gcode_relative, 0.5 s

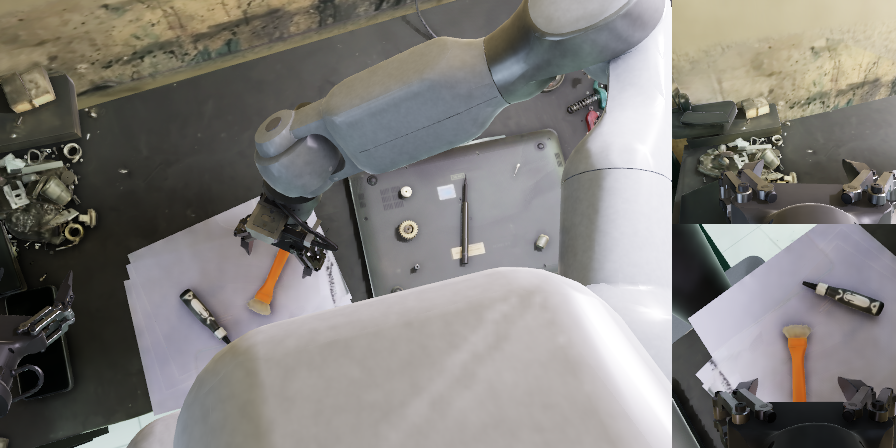R 252 35 51, -27 21 -94, 61 79 0, 89. L 293 328 221, 77 -23 -60, -28 -96 1, 89. Camera 104 -20 1125, 17 -4 -98, -25 -97 0

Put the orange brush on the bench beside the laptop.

T1 G91 G1 X-3.4 Y2.4 Z-5.7 A0.0 B0.0 C0.0 S76.1
